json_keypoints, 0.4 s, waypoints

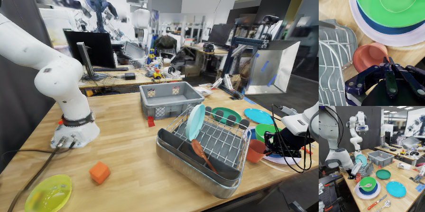R 379 22 74, 22 10 -97, -83 -51 -24, 4. Camera 177 574 527, 80 -25 -55, -28 -96 3
{"arm": {"points": [352.4, 10.7, 190.6, 389.2, 28.5, 77.1, 369.2, 16.1, 71.3]}}

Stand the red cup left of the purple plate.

{"arm": {"points": [354.7, 12.1, 190.8, 390.0, 29.1, 76.9, 373.3, 18.7, 72.0]}}
